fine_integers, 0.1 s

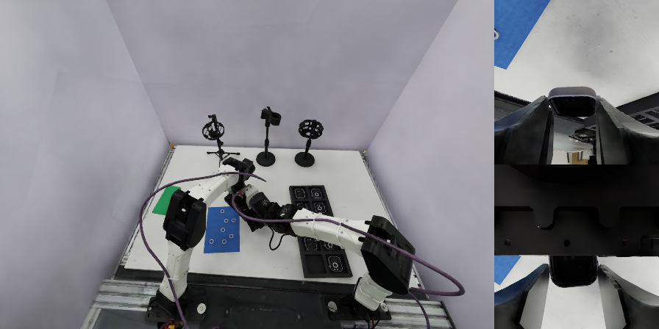R 287 38 95, 54 44 -72, 63 -78 0, 44. L 309 57 86, -12 -9 -99, 63 -78 -1, 44. Camera -77 43 832, 66 2 -75, 0 -100 -3
28739,3807,9459,-25461,-9038,-10308,4372,30858,5713,8569,29128,10369,-2286,4415

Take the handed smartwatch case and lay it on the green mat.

28565,3903,9357,-25466,-9045,-10234,0,30947,5602,8472,29120,10373,-2311,0
